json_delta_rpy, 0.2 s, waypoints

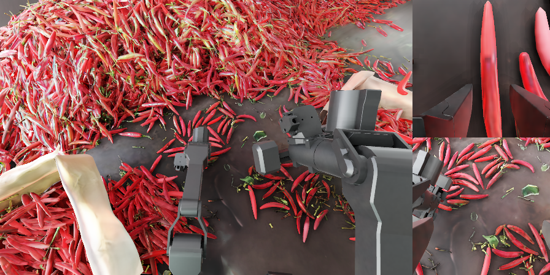R 287 -262 365, 67 -8 -74, -16 -99 -4, 86. L 478 -121 18, 30 -1 -95, 79 -55 25, 29. Camera 149 1 753, 50 -26 -83, -46 -89 0

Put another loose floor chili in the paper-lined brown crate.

{"right": {"position": {"x": -0.1, "y": 0.0, "z": 0.0}, "rotation": {"roll": 0.0, "pitch": 0.1, "yaw": 0.0}}, "left": {"position": {"x": 0.2, "y": 0.4, "z": 0.0}, "rotation": {"roll": 0.0, "pitch": 0.1, "yaw": -0.1}, "grip": 0.33}}
